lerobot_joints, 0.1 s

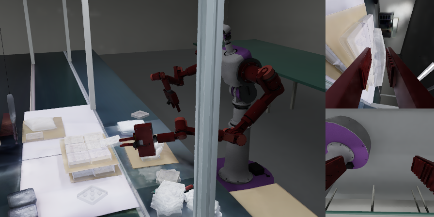R joints 157 -39 -125 -107 85 128 46, 321 -401 7, -38 1 -92, 1 -100 -2, 92. L joints 16 84 -84 -57 -50 33 -51, 942 387 173, 92 -38 -14, 13 -4 99, 18. Base. Camera 1273 1860 900, -33 -88 -34, -94 35 0
{"right_j1.pos": 157.0, "right_j2.pos": -39.0, "right_j3.pos": -124.8, "right_j4.pos": -106.7, "right_j5.pos": 85.2, "right_j6.pos": 128.3, "right_j7.pos": 46.1, "right_grip.pos": 100, "left_j1.pos": 16.2, "left_j2.pos": 83.6, "left_j3.pos": -84.2, "left_j4.pos": -56.7, "left_j5.pos": -49.9, "left_j6.pos": 32.7, "left_j7.pos": -51.2, "left_grip.pos": 20, "forward.pos": 0.0, "left.pos": 0.0, "turn_left.pos": 0.0}

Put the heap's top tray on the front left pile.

{"right_j1.pos": 157.0, "right_j2.pos": -39.0, "right_j3.pos": -124.8, "right_j4.pos": -106.7, "right_j5.pos": 85.2, "right_j6.pos": 128.3, "right_j7.pos": 46.1, "right_grip.pos": 100, "left_j1.pos": 12.0, "left_j2.pos": 85.5, "left_j3.pos": -83.7, "left_j4.pos": -48.6, "left_j5.pos": -48.0, "left_j6.pos": 27.3, "left_j7.pos": -50.6, "left_grip.pos": 17, "forward.pos": 0.0, "left.pos": 0.0, "turn_left.pos": -0.1}
